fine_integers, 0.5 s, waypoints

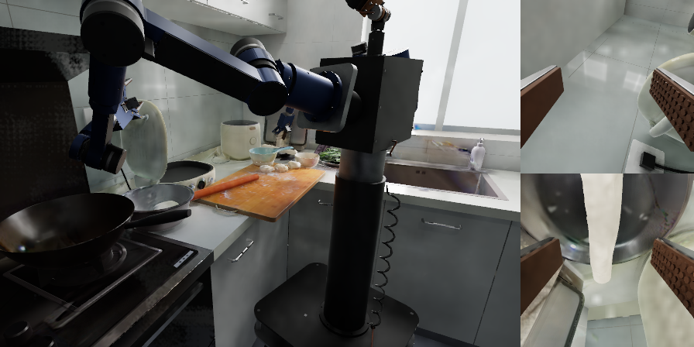R 709 -461 110, 43 -4 -90, 9 100 0, 69. L 505 480 438, 63 -70 33, 7 -37 -93, 69. Camera -453 883 490, 66 -68 -32, -71 -70 0
70914,-46063,10955,1229,26954,-339,6913,50533,47977,43840,-7197,14358,-21732,6912

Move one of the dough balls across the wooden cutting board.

53306,-26755,18938,-7618,29239,481,6965,50533,47977,43840,-7197,14358,-21732,7040
